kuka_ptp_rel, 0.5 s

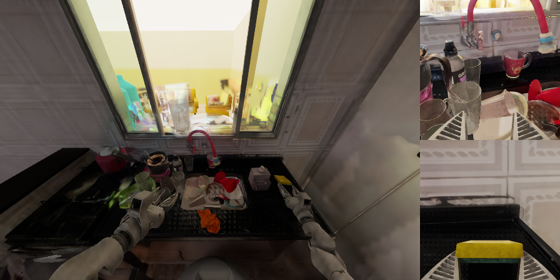R joints -58 -16 14 -50 19 33 18, 563 -487 44, 98 -13 -18, -14 -99 0, 69. L joints 112 6 -14 -156 -7 31 -16, 386 214 230, 86 -21 -46, -24 -97 -1, 52. Base. Camera 60 26 743, 84 0 -55, 0 -100 0

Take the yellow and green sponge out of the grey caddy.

R: PTP_REL {A1 -0.35, A2 0.07, A3 0.01, A4 0.44, A5 0.01, A6 0.19, A7 0.06}
R: GRIP(68.5)
L: GRIP(52.1)
